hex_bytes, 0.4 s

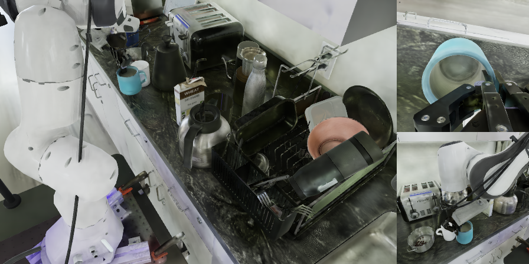R -288 675 1006, 1 100 0, -66 0 75, 8. Camera 775, 0 71 70, 100 0 0

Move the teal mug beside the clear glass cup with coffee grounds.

7FD7FE7FD800800800FF8
